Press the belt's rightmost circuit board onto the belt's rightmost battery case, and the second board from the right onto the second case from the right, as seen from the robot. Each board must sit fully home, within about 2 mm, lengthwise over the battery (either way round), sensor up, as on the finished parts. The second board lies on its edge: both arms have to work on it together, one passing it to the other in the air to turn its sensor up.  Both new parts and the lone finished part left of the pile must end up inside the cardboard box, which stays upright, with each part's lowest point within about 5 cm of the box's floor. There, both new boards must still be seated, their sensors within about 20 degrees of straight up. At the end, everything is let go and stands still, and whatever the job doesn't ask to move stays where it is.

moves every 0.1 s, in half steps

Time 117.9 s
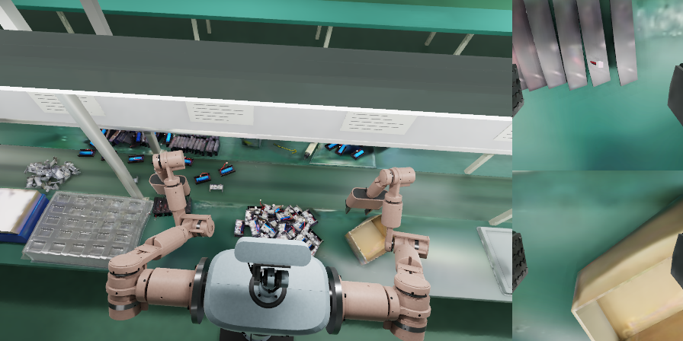C556 R624788390501600504600499496082e641755342 L417788399501600504600500494082e438756354

L516502497500500500474
R496498500 L536502494500500498474
R496498500 L577506484498500500488
L609508475496500500500
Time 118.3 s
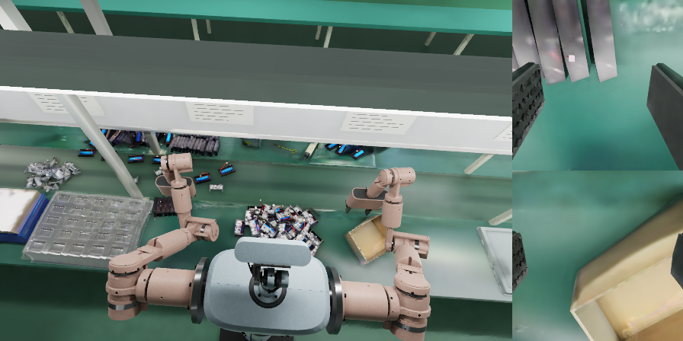C556 R624788390502600504600499495082e641755342 L426789397499600503600501496057e444757351

L637510466494504498500
L644510461494504498500
L646508457492506500500
L644504455492506500500
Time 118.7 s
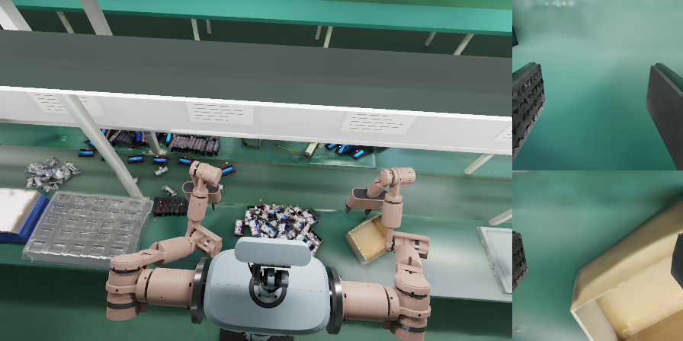C556 R624788390502600504600499495082e641755342 L455791390500600500600500498056e448760346

L642502453490508500500
L642502453490508500500
L622510458492506500500
L602516463494506500500
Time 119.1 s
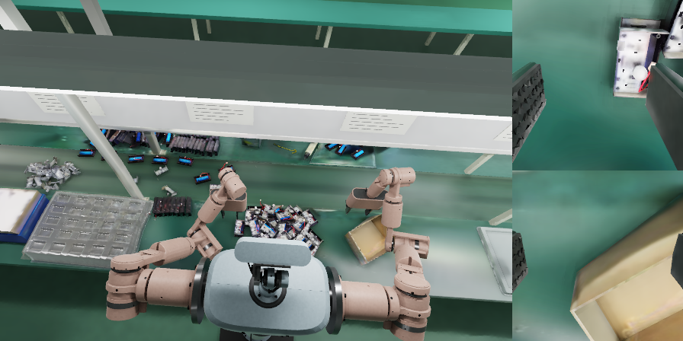C556 R624788390502600504600499495082e641755342 L479792382499600493600500495056e450759347

L563520477
L530522489
L512512495e481498513
L506502498e481494517
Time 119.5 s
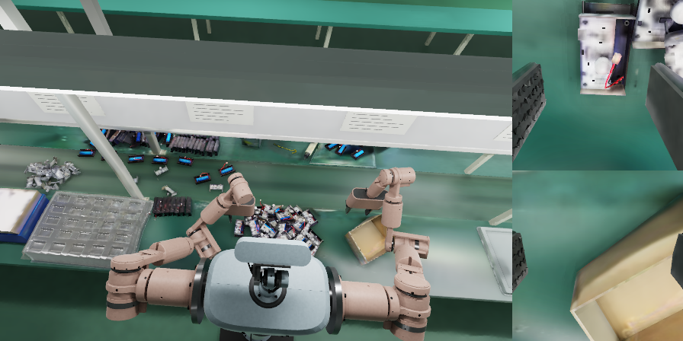C556 R624788390502600504600499495082e641755342 L487797378499600491600501494056e449759348

L498496504
L500496502
L502496500
L504496500
hold
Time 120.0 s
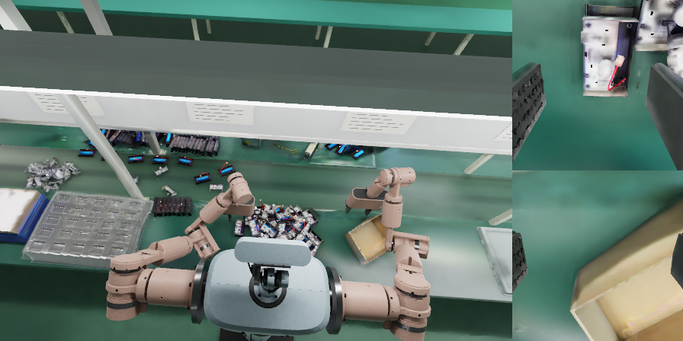C556 R624788390502600504600499495082e641755342 L487797379499600492600501494056e448759349

hold
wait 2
L506508490492500500500
L509516480484502501500
L513534469482504501500e486500509
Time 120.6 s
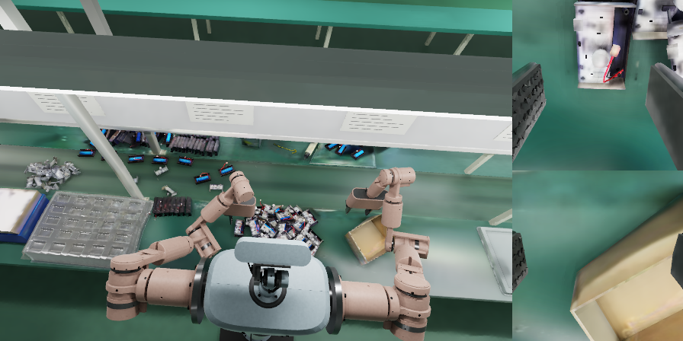C556 R624788390502600504600499495082e641755342 L489799376499599485600500493056e448759349

L512548461482504501500e476506507
L500558466490504500500
L497560472
L497554480
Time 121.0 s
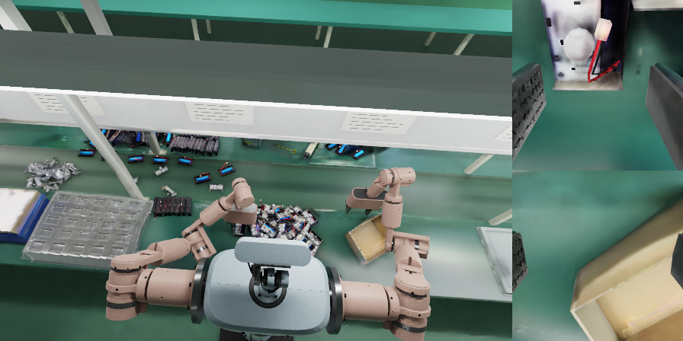C556 R624788390502600504600499495082e641755342 L490809370499598479600500491056e444761348

L497546486e464510506
L498534494e465500516
L494528500
L498514502
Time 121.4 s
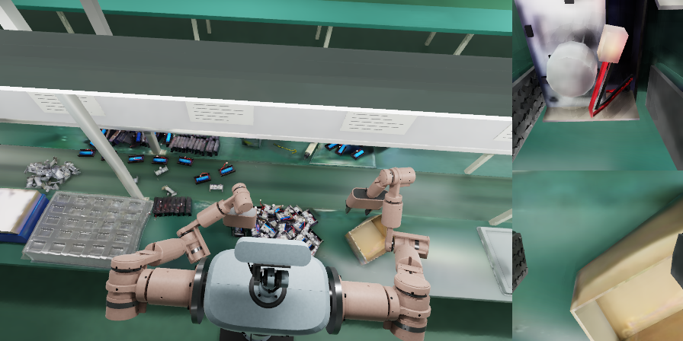C556 R624788390502600504600499495082e641755342 L489816368499598479600500491056e439763348

L500504500
hold
hold
R484498503502494502482 L498500500500500500460
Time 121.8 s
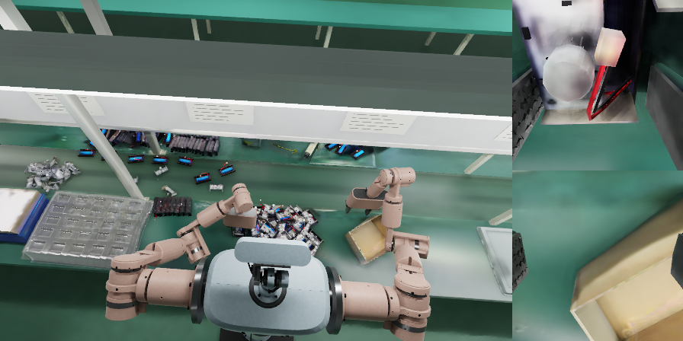C556 R624788390501600504600499496077e641755342 L489817368498598479600500491050e439763348

R470496505506488502482 L498500500500500500460
R434492509512476505492 L500500500500500500460
R404488510516466509500e488500503 L500500500500500500460e489492513
R378484514521456511500e486498507 L486496501500500500460e477492515
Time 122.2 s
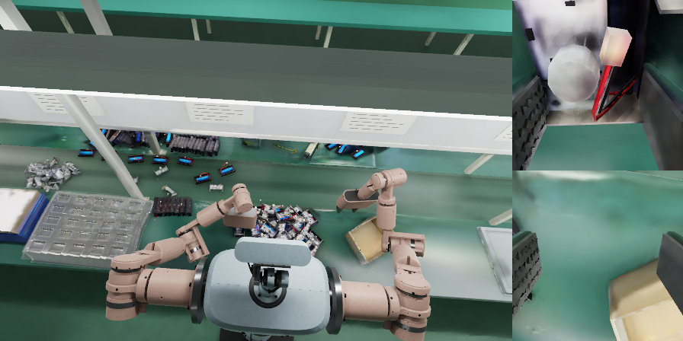C556 R609786392495599513599503515065e637756342 L489817368499598479600499491043e438763349

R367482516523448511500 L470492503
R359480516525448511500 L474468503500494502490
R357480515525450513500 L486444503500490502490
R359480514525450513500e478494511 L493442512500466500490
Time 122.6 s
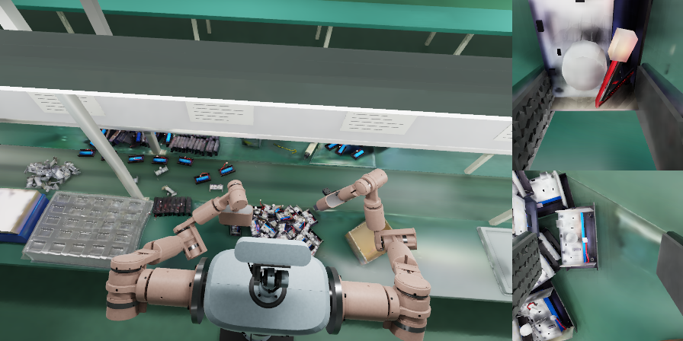C556 R580782395479594526586505551065e631756344 L485809369499598479600501499028e435762351

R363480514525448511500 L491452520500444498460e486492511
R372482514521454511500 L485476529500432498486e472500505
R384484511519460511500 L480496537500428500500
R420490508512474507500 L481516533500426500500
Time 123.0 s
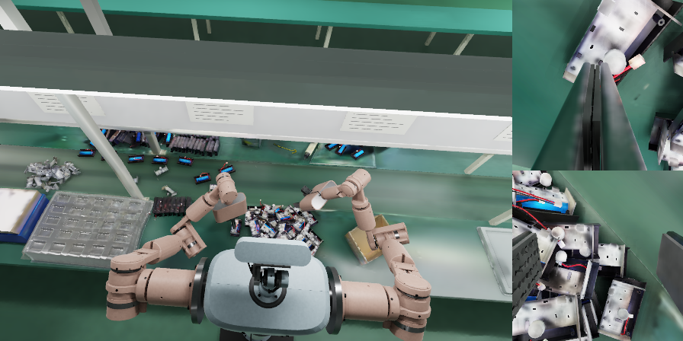C556 R556779398464588530566501575065e625756345 L482805375510598481588500548000e432762351

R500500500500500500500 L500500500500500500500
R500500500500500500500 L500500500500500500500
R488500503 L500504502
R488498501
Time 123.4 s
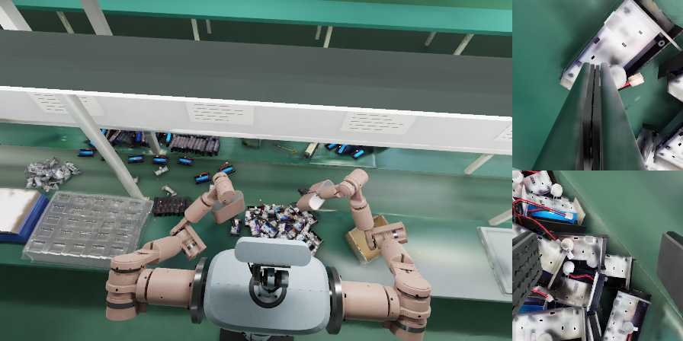C556 R554779398463588530564501577065e624757345 L482805376511598482584501554000e432763350

hold
hold
hold
L502494504500508500540
L502488506500516500540
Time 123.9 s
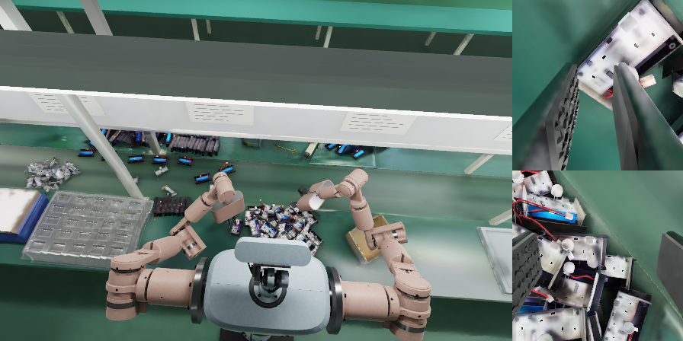C556 R554779398463588530564501577065e624757345 L480805375510598481585502553028e432763350

L500500500500500500540
L500500500500500500523
L506498504500498498511
L502508498
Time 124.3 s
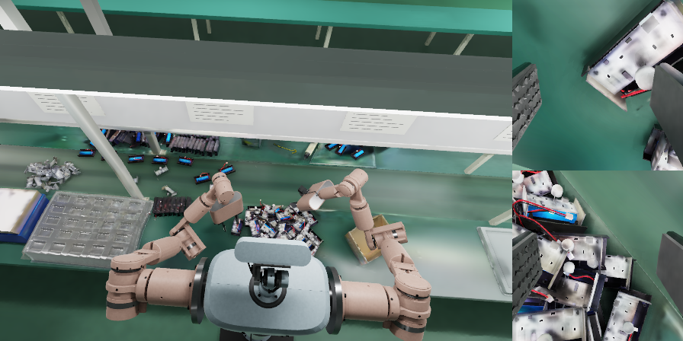C556 R554779399463588530564501577065e624756345 L479805375509598481585502553061e431763350

L498508496
L498504498
hold
hold
L498488498
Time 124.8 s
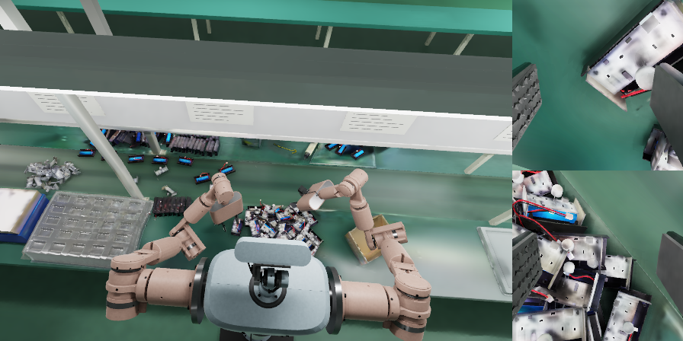C556 R554779399463588530564501577065e624756345 L479805375509598481585502553061e431763350

L498474498
L502462502502510500500
L508458506504520500500e486460543
L517470511508538500500e478450551
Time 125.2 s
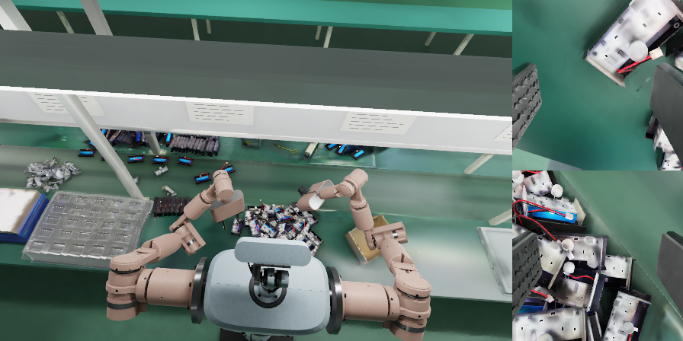C556 R554779399463588530564501577065e624756345 L481799374507598481590501544061e431759354

L515484519510554502500
L519488519512560501500
L523488519512562501500
L521490517510556502500
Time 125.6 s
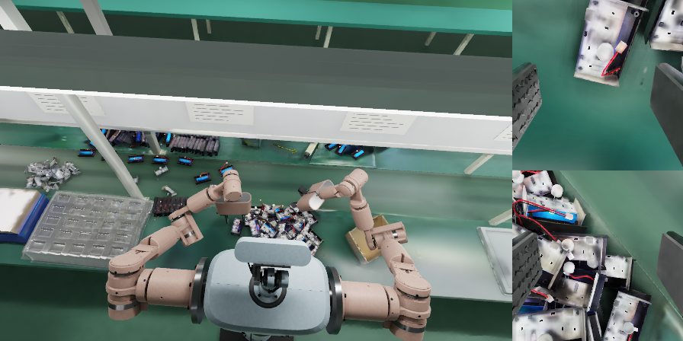C556 R554779399463588530564501577065e624756345 L484797378500599487600500501061e431751361

L519490517510548500500
L511500512506530500500
L504508506502514500500
L502506502502506500500
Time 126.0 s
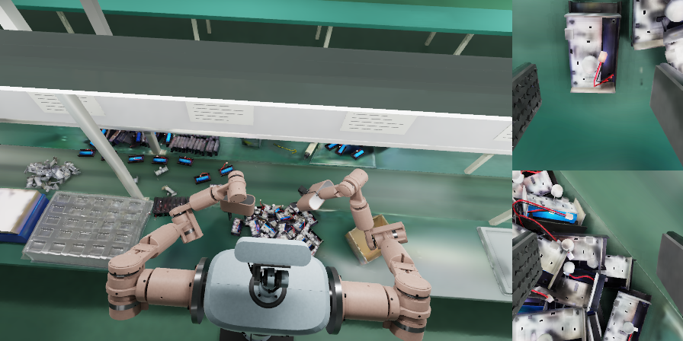C556 R554779399463588530564501577065e624756345 L487797380498600491598500481061e432748363

hold
hold
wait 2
L498514492500500500494
L495530484498500500494
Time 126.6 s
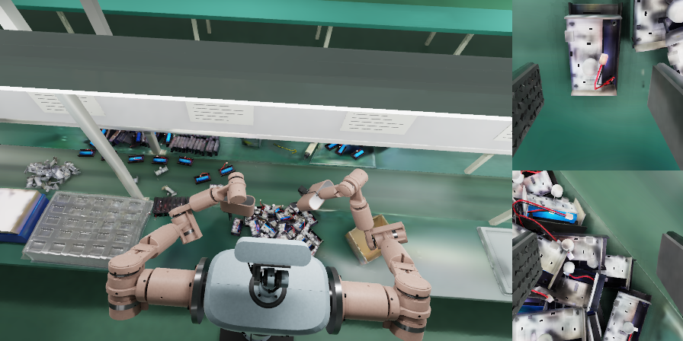C556 R554779399463588530564501577065e624756345 L487798379498600492598500480057e432750362

L493558470
L490578458e492566448
L493574468e500562448
L497562482
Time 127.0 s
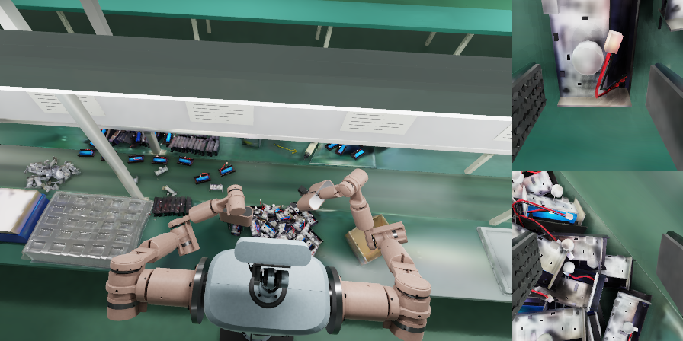C556 R554779399463588530564501577065e624756345 L486812373498600491598500480056e430759355

L500544494
L498534498
L500518500e509516482
L500506500e513512485
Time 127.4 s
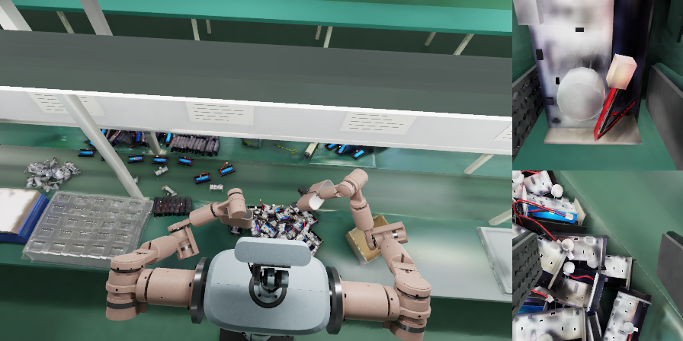C556 R554779399463588530564501577065e624756345 L485817373498600491598500480056e429762352

hold
hold
hold
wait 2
L500500500500500502460
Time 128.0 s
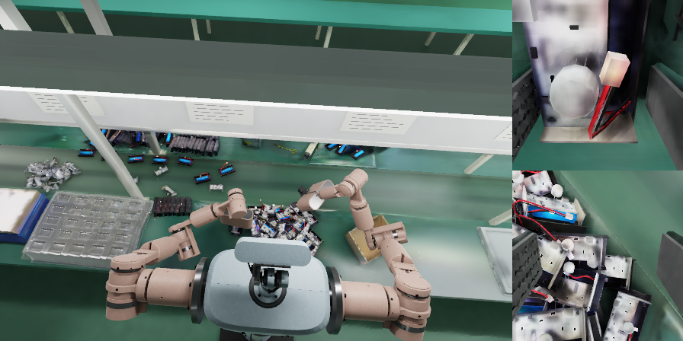C556 R554779399463588530564501577065e624756345 L486818373498600491598500481049e430763351

L500500498500500502460
L500500500500500500460
L500500500500500500460
L498500500500500500460
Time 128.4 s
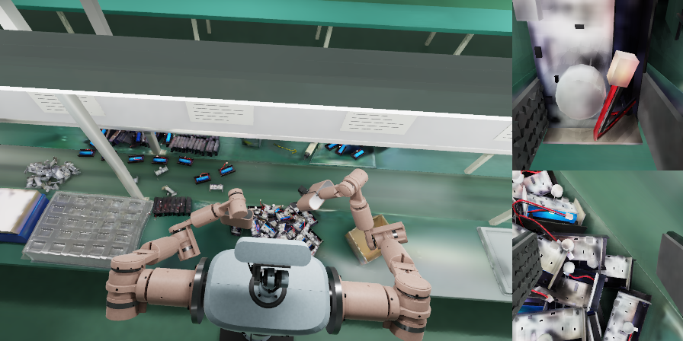C556 R554779399463588530564501577065e624756345 L486818373498600491598500481042e431763351

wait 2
L500484500
L500466500
L490452502500482502490
L482446507498462504490e522494501
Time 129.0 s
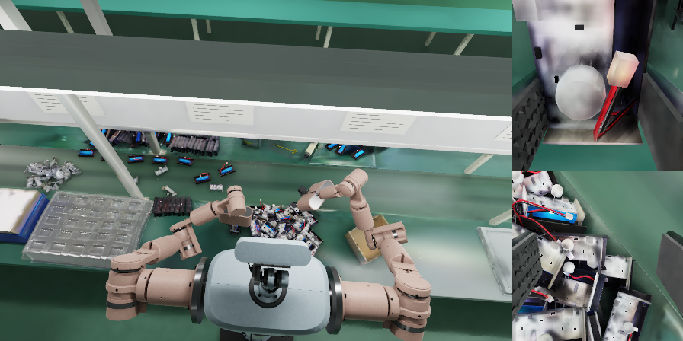C556 R554779399463588530564501577065e624756345 L484811373497599490599502490042e432762352

L474458511496444506490e516500495
L471474513496432506490
L471492521500428504490
L475502525504426502490
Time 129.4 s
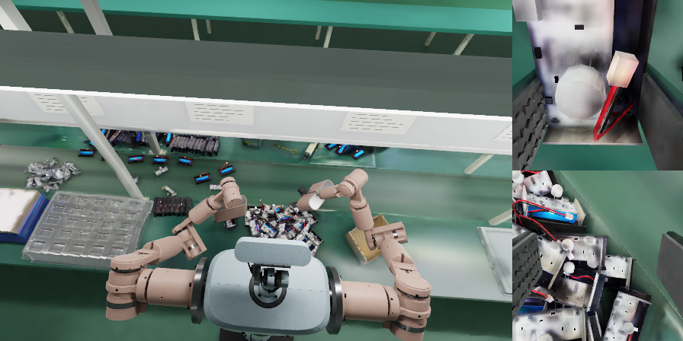C556 R554779399463588530564501577065e624756345 L478806377499599489592506540042e434763350

L489516523504426498490e481520483
L501528518506430496490e479524477
L501542512506448496490
L502552504504464496490
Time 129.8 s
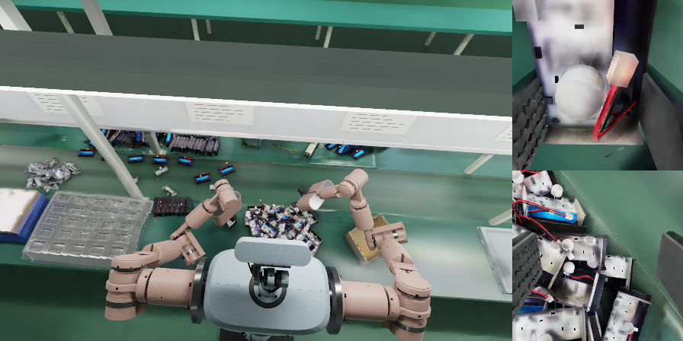C556 R554779399463588530564501577065e624756345 L478812380505600494565501576042e431767346

L500544500502482498490
L500530498
L498514498e482500503
Le484498507
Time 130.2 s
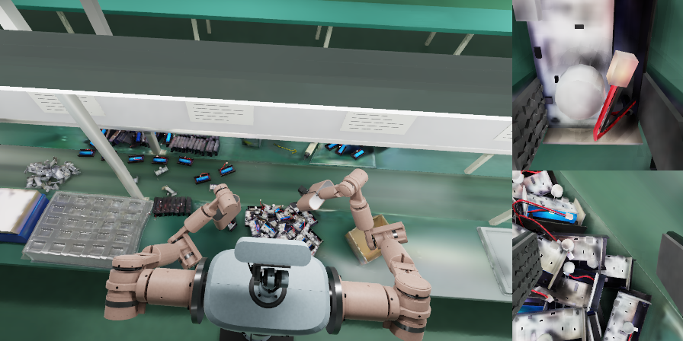C556 R554779399463588530564501577065e624756345 L478818380507600494561500579042e429770342

hold
hold
hold
hold
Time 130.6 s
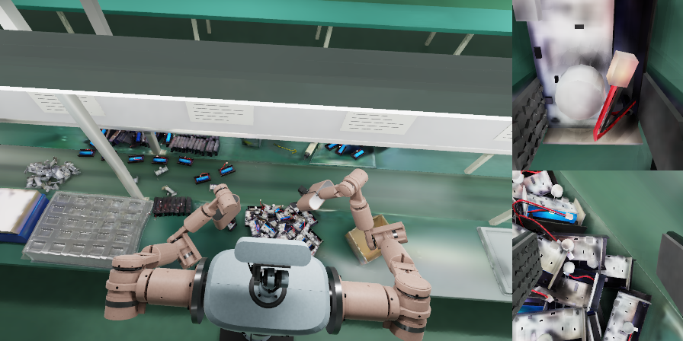C556 R554779399463588530564501577065e624756345 L478818380506600495561500579042e429770343

hold
R488500497 L500500500500500500540
R474502493 L500500500500500500540
R439504485 L500482500500500500530
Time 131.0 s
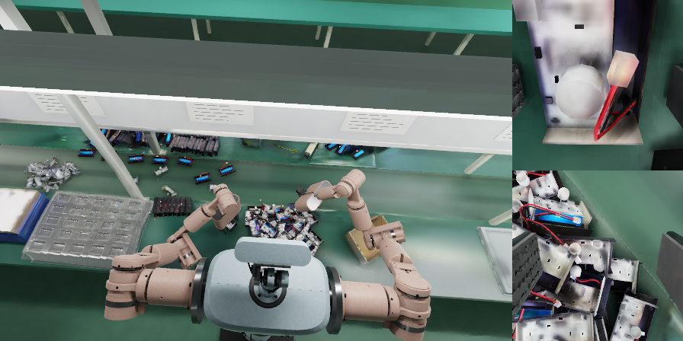C556 R552779398463588530564501577065e623757345 L478818380506600494561500579080e428770343

R413504478 L500466500
R386508469502496500500e430494507 L495436518508508504500e498470538
R372512466e422492504 L488414535514516505500e494454554
R368516466 L469426571531534515500
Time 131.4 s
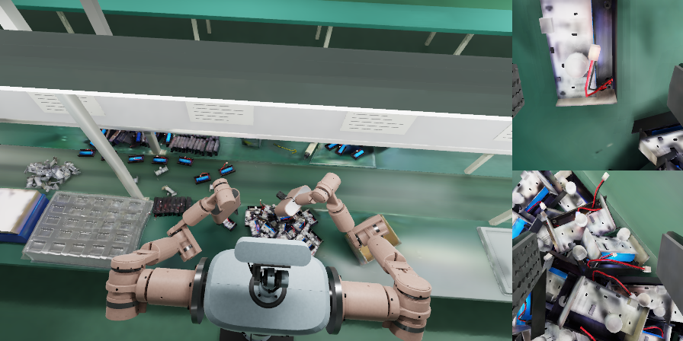C556 R528782392463588530564500577065e606756346 L476804385503600502568497573081e427763351

R366518464502496502500 L455448600543548522500
R366522464 L447468615547552524500
R366526462 L443478621549554524500
R368534464500496500500e421482486 L439490621549554526500e426506491
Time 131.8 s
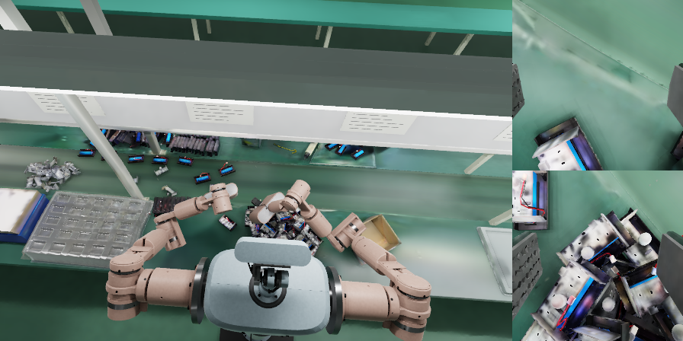C556 R504786387462587531563500578065e589755343 L467798405495595531590491543081e416756358

R370540464e427478485 L439498619549552526500e421524470
R395548473 L449522600541544520500
R415554474 L450538590535538518500
R451546484 L463542556521522513500e454536450
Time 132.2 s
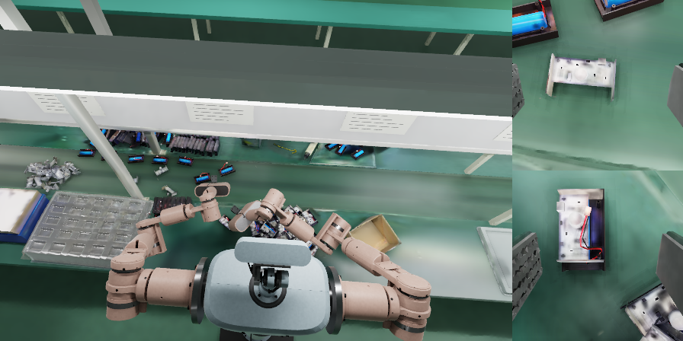C556 R482796381461587531562500579065e576753339 L458800428498579561600498507081e398758353

R478536491500498500500e500500500 L477542523508508506500e498550446
R494518496e510496510 L496528502
R500506500 L502510498
hold
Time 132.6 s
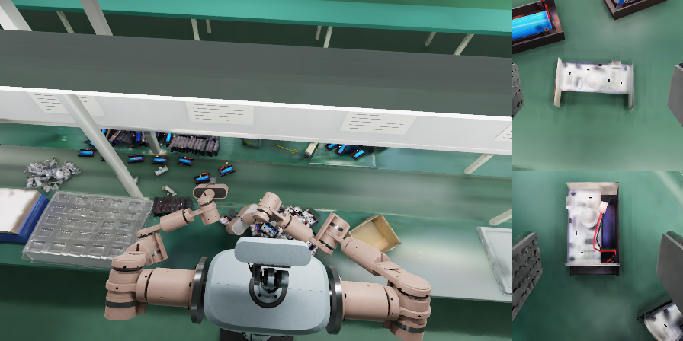C556 R479801380461587530561499579065e576753338 L455806430498577564600500503081e398765346

hold
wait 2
R494510502 L498510510500502500500
R490520504 L499520518500506500500
R484540507 L497538530500508500500e509522476
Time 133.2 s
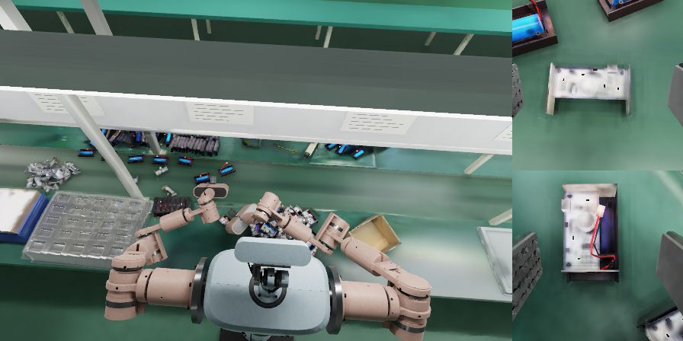C556 R478803381461587531561500579065e575753338 L455808433500577564600501499081e398765346

R478558511 L494552538500508500500e515528471
R486554505e500502498 L499554520
R496540500e508502504 L500546504
R500530500 L500536500
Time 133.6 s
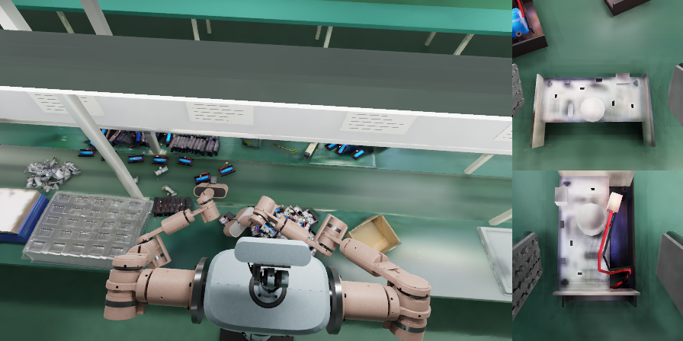C556 R476812381461587530561500579065e575753337 L455817437502577564600501497081e399768342

R500524500 L500530498e517522475
R500514498 L500516500e517518481
R502506498 L502508498
hold
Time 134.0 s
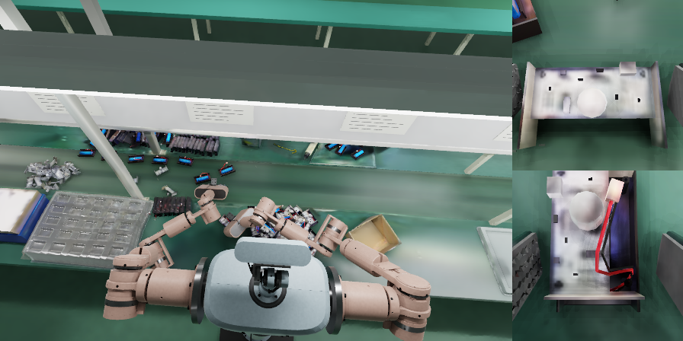C556 R476815382461587530561500579065e575754337 L455821437502577564600500497081e401771339

hold
hold
hold
R500500500500500500460 L500500500500500500460
R500500500500500500460 L500500500500500500460
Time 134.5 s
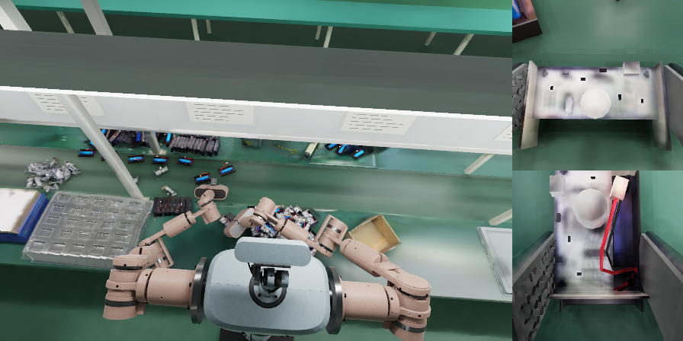C556 R476815382461587530561500579043e575754337 L454821437502577564600500497070e401771339

R500500500500500500460 L500500500500500500460
R500500500500500502460 L500500500500500500460
R500500500500500500460 L500500500500500500460
R500500500500500500460
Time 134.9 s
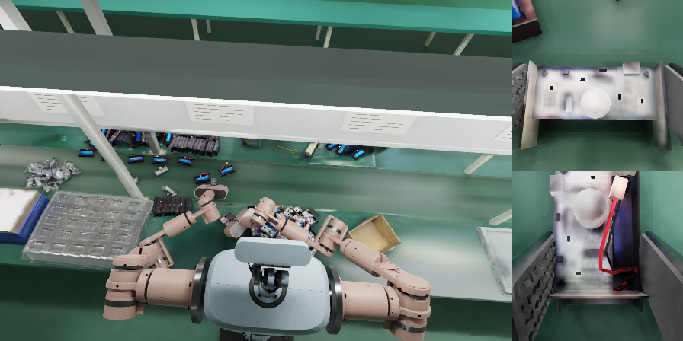C556 R476815382461587530561500579042e575754337 L454821437502577564600500497070e402771339

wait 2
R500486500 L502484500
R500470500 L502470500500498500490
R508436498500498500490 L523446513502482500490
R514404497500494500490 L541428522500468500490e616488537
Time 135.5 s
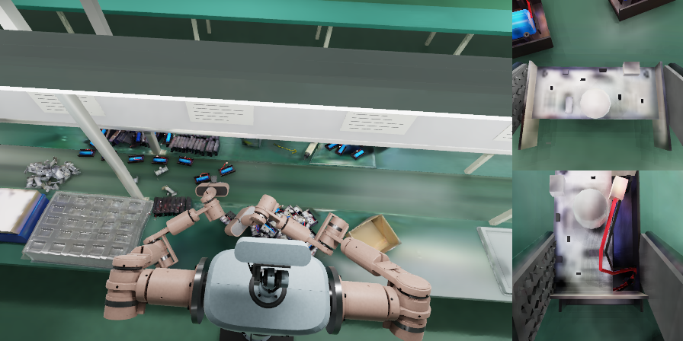C556 R477807381461587530560500580042e577752339 L456814439495577564600501506070e409769343

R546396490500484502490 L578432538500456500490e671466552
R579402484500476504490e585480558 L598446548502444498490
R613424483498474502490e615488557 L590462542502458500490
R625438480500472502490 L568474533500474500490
